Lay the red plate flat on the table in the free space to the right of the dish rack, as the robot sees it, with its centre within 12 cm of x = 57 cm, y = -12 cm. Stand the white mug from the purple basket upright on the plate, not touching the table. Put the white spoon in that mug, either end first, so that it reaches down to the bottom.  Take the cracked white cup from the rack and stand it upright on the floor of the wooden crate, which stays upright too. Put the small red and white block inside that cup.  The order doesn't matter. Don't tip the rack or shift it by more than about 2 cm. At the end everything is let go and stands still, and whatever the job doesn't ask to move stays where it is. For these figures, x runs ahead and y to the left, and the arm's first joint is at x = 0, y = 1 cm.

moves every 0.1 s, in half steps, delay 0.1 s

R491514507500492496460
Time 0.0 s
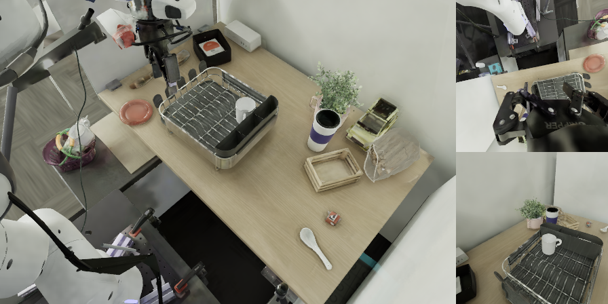C559 R462637380501597474448523582089e416570287

R483526515503482492460
R470546526503468488460
R464558532503458482460
R460564533504454478460
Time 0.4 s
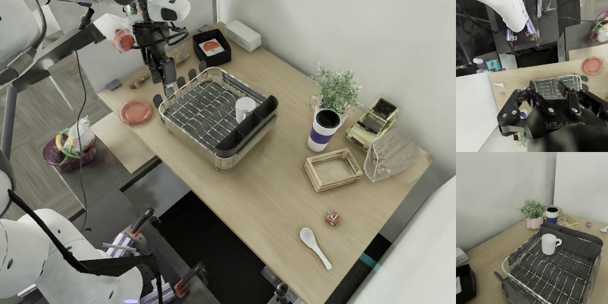C559 R459641383505597475442523578063e416570287

R460566533506452476460
R462564529506450476467
R464562528506450476476
R464560526506448476485
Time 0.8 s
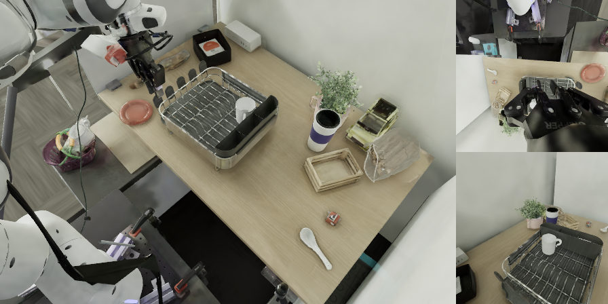C559 R452652389519596480428528563027e414571287

R464560528506448476494
R464560530506448478500
R464560530506450478500
R464560532506450478500
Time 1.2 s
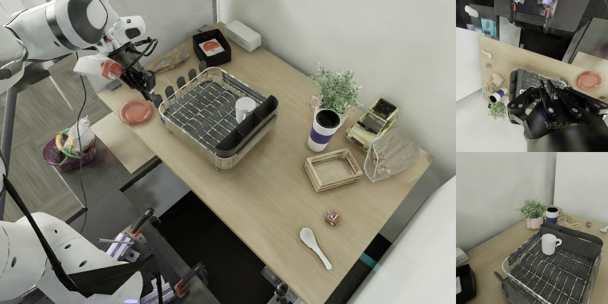C559 R445663395533594489417534544016e412571286

R462560533506450478500
R459562537506448478500
R459564539506448478500
R459566539503448480500
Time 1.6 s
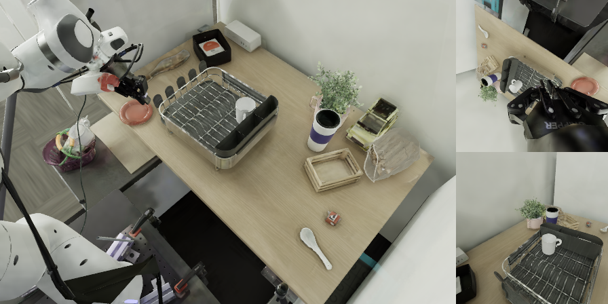C559 R438673401545589503413544521016e411571287

R457568541503448480500
R457568541505450480500
R455568541505450480500
R453568539505450482500
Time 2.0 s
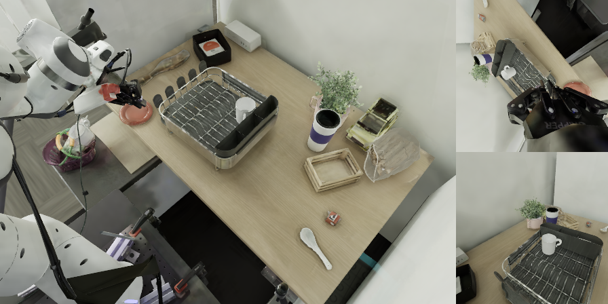C559 R433682406552584515415552501016e412571291

R453568539505450482500
R455566539507452482500
R455566539507452484500
R457566537505452484500
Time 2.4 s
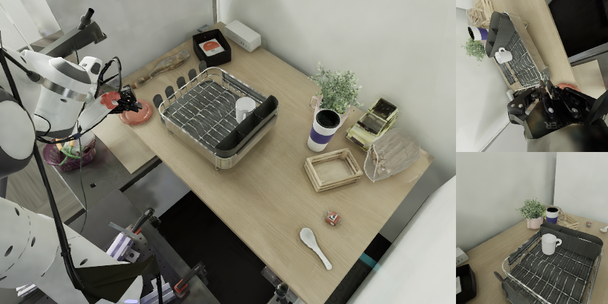C559 R427691411555577531424562481016e415572298

R457564537505452484500
R455564535505450486500
R453566535505450488500
R451566535503450492500
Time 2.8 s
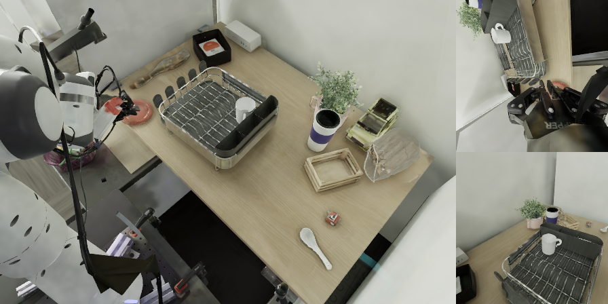C559 R421702416551570549440570462016e421575307

R451568535503448492500
R451566535502448494500
R453566537502448494500
R455564537502448496500
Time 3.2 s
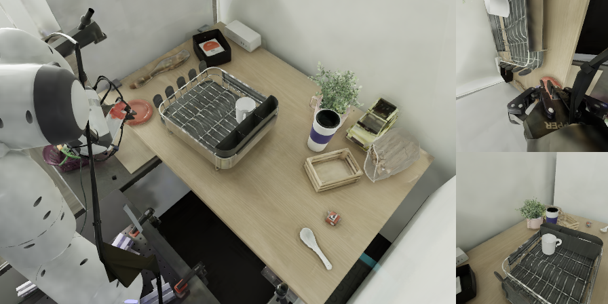C559 R416710419542567561454574450016e425578315

R457564539502448496500
R459562537502450496500
R464556534502454496500
R468546528502464498500
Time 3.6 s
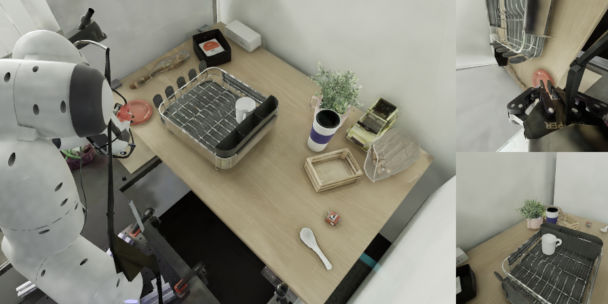C559 R411719422527565571473576441016e430582323

R474536526502470500500
R478528525502474500500
R482522523502476500500
R487520519500478500500
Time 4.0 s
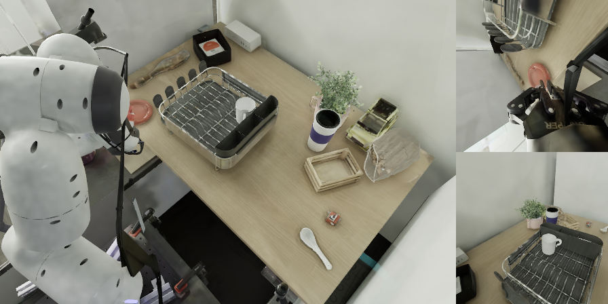C559 R407725424517564575484577438016e434587328

R491518517500482500500
R491518515500484500500
R491518515500482500500
R491516513500484500500
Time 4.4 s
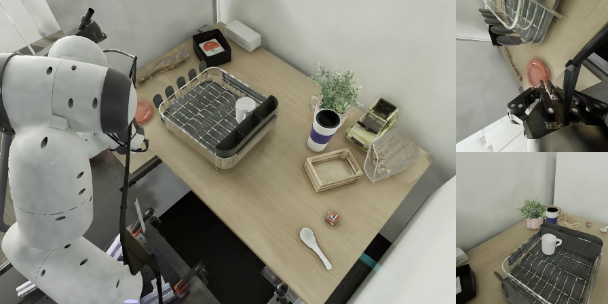C559 R406728425511563577492578438016e436589330

R495512514498488502500
R497506512498494502500
R499502512
R499500510
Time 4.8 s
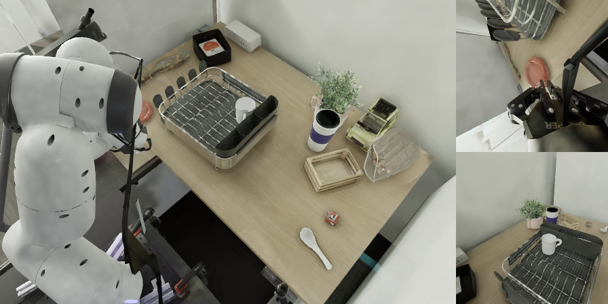C559 R405730425508563577495578437016e437590332

R499500510
R499500508
R500500506
hold
